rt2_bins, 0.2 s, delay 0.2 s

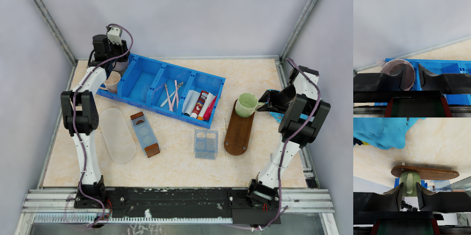R 386 -382 86, 7 31 -95, -99 17 -2, 39. L 656 246 170, 90 -28 -33, -29 -96 1, 35. Camera -159 -26 964, 49 2 -87, 0 -100 -3

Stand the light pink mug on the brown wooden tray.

0 127 123 150 127 127 130 138 127 128 125 132 144 139 147
